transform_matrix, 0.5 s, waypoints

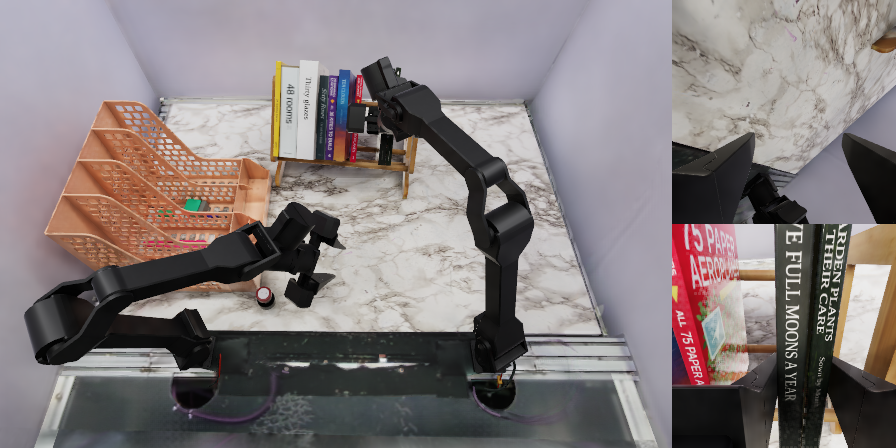R 485 -98 194, 64 -5 -76, -8 -100 -1, 24. L 165 17 121, 25 -67 -70, 75 -32 58, 60. Camera -169 17 853, 50 0 -87, 1 -100 1
right matrix: 0.761 -0.082 0.643 0.485 -0.066 -0.997 -0.048 -0.098 0.645 -0.006 -0.764 0.194; gripper: 0.024
left matrix: 0.610 0.750 0.255 0.165 0.673 -0.322 -0.666 0.017 -0.417 0.578 -0.701 0.121; gripper: 0.060

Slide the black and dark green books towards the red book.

right matrix: 0.756 -0.072 0.650 0.490 -0.071 -0.997 -0.028 -0.055 0.650 -0.025 -0.759 0.197; gripper: 0.000
left matrix: 0.610 0.750 0.255 0.165 0.674 -0.322 -0.665 0.017 -0.417 0.577 -0.702 0.121
